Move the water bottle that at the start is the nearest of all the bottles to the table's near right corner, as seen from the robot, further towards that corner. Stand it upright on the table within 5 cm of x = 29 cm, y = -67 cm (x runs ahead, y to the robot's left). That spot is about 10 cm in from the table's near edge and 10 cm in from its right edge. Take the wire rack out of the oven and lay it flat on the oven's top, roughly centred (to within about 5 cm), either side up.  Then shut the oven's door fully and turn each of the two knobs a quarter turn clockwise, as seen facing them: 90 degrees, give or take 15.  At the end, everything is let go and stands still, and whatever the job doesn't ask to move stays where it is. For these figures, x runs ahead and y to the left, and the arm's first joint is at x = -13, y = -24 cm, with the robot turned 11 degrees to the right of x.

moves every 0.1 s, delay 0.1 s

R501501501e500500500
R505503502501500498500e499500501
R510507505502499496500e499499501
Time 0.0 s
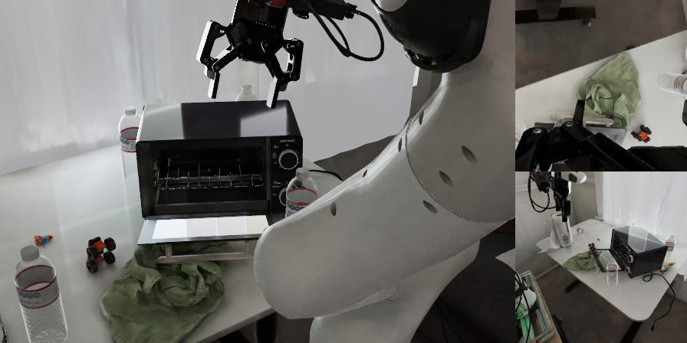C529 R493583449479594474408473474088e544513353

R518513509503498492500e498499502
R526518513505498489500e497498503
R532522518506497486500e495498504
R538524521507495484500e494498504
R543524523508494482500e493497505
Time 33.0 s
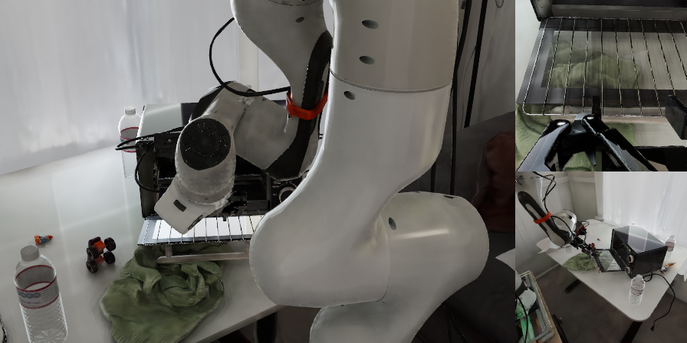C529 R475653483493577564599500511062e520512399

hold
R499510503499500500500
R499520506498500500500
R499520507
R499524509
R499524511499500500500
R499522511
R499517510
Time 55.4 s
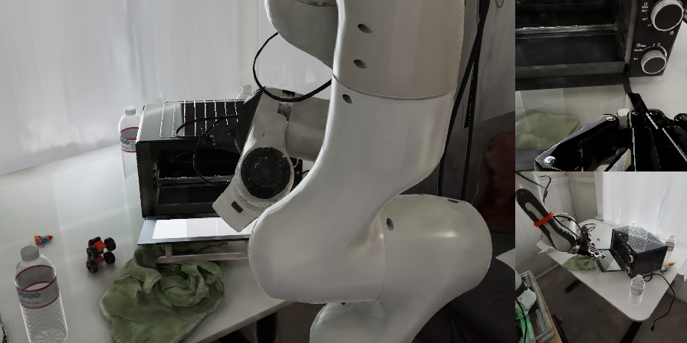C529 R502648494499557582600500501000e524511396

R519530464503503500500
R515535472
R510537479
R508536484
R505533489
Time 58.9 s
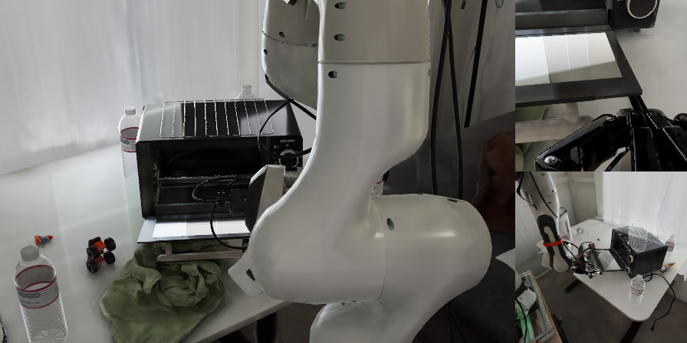C529 R508671491501555584600499499000e522520417

R498448525
R499444528
R500444529
R500449532
R500454534
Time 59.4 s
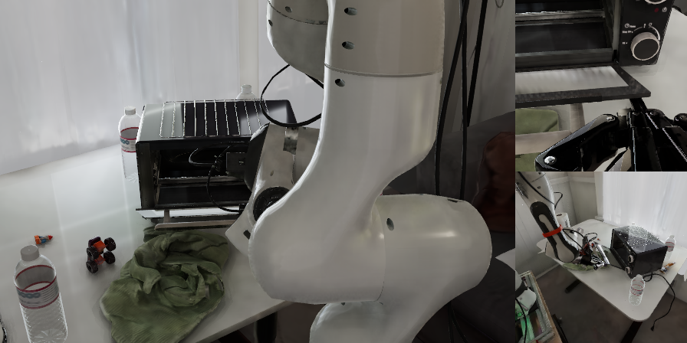C529 R506655501500554584600499500000e524515407

R500462536
R500469536
R500477535
R500484531
R500490527497501500500
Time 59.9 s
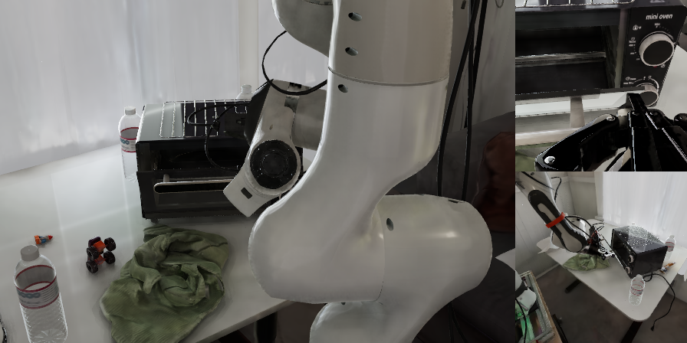C529 R505643513501552585600499500000e525513403

R501497518497501500500
R501501516497502501500
R501503514496502501500
R501503514496502501500
R501503514496502501500
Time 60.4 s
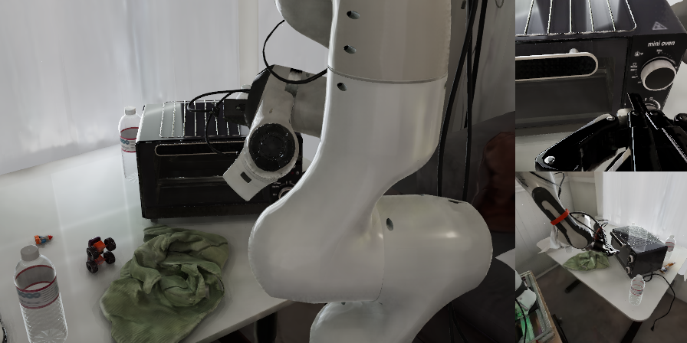C529 R505640519501552585600499500000e525514405

R501502513497502501500
R501502513497501501500
R500502512497501501500
R501503509497501501500
R501504507497501501500
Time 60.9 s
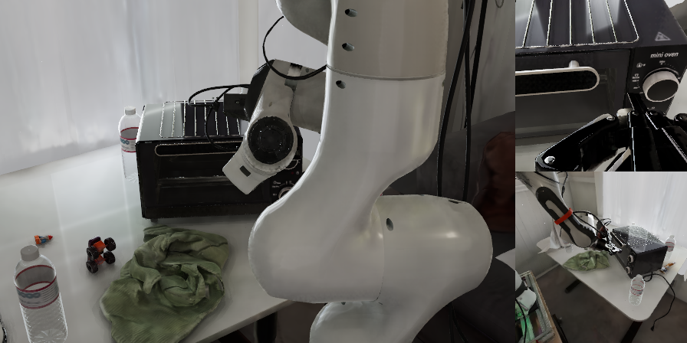C529 R504640522501552585600499500000e525514407

R501504504496501501500
R501504503496501501500
R501504503497501501500
R502503503497502501500
R502503503
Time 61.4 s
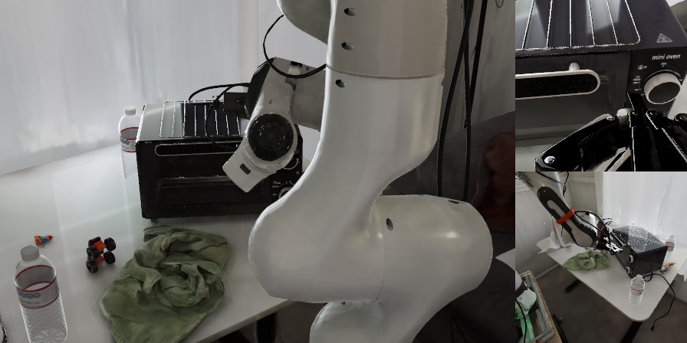C529 R504640523501554584600499500000e525515408

R500503502
R499502501
R498501500
R498500499
hold
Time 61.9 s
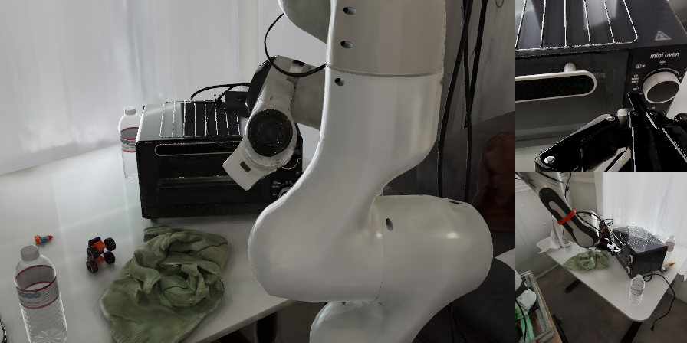C529 R505641524502555583600500498000e525515409

hold
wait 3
R504501499505501502500
R508503498510503505500
R513507497517506508540
R515511495522507511540
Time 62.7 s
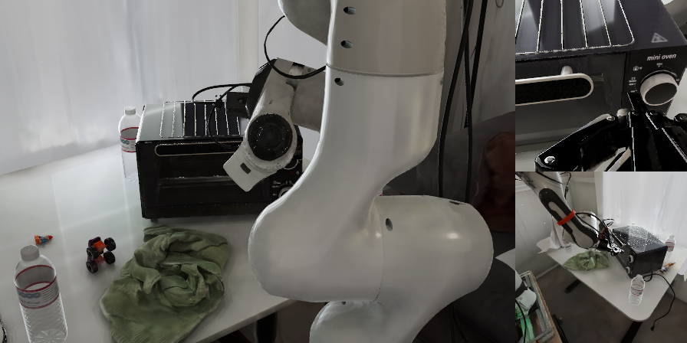C529 R507641524504550587600502495003e525516410

R514513493524507513540
R512513493525506514540
R509510495524505514540
R506508498523504514533
R503507507517502512523
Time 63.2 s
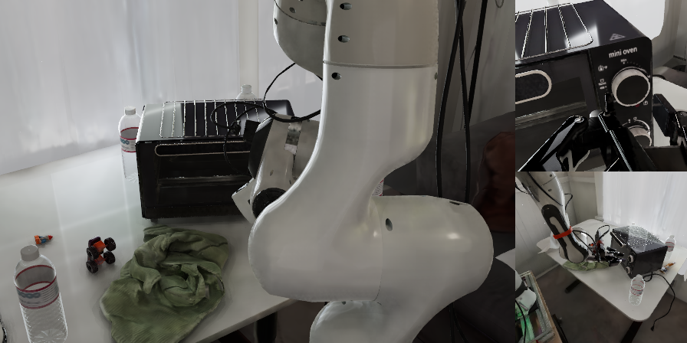C529 R515645524511524597598516485050e525520417

R500506513512500509514
R498504516508498507505
R497501519506497506500
R496499518504496505500
R496499516504496504500e492506508
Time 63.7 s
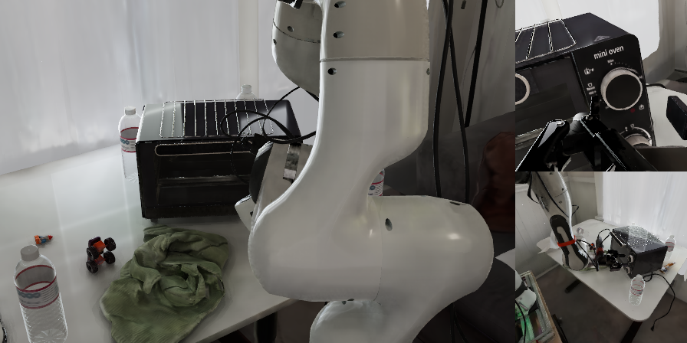C529 R517648528512517598596521484065e524525425

R495500514503497504500e490506506
R493501512502496504500
R490502512502496504500
R491502512501496504500
R492502509501496504500
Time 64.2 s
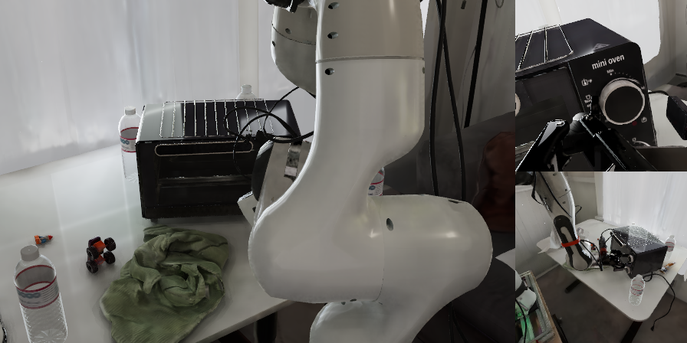C529 R518648532513515598596522484065e523526427

R492502506501496504500
R491502504501496504500
R491502502501496504500
R491501502501496504500
R491501502501496504500
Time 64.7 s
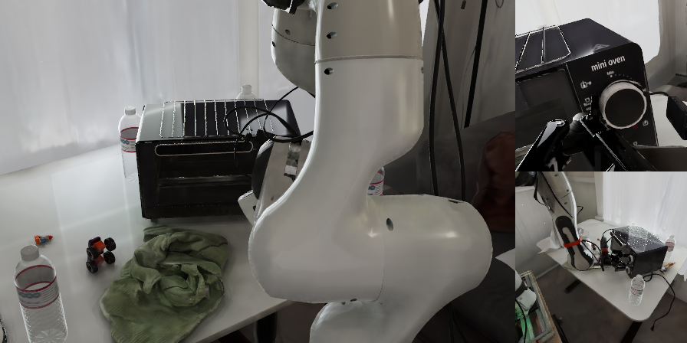C529 R518648533512515598596522484065e523527428

R492500502501496503500
R494500501501498502500
R497500500
hold
hold
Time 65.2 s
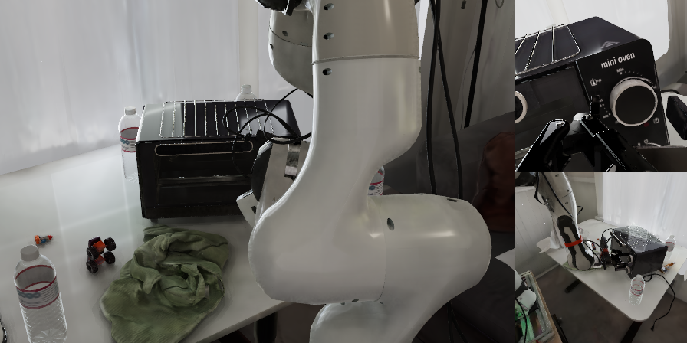C529 R515648533509515599596525488065e522527428

hold
hold
R501499500500500500460
R501499500500500500460
R501499500500500500460
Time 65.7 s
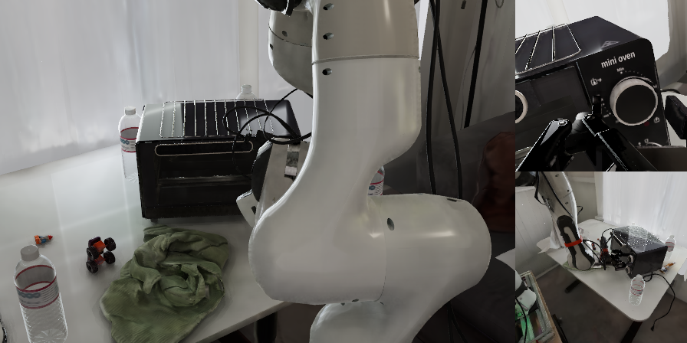C529 R516648533509515599596525487052e522527428

R501499500500500500460
R500499500500500500460
R500499500500500500460
R500499500500500500460
hold
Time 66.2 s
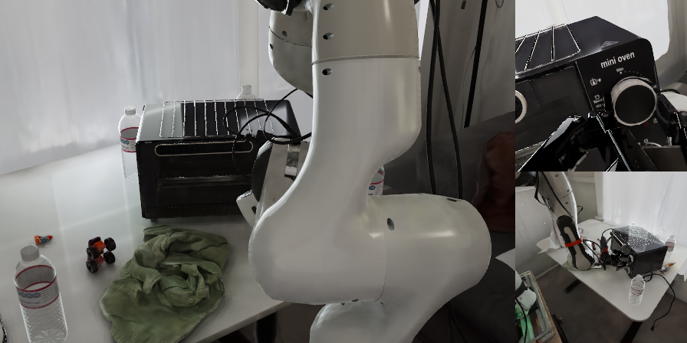C529 R516648533509515599596525487043e522527428

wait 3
R500499500502503522490
R500499500504506545490
R500499500506509562490
R501499500507510570490
R501499500508510573490
R502500500508511574490e508501502
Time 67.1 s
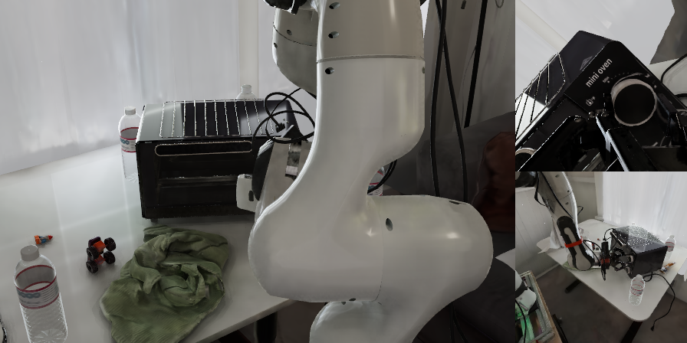C529 R515648533509515598554582482043e524527428

R502500500508511575490
R502500500508511576490
R502501499506508554490
R502501499504505531490
R502502499502502514490
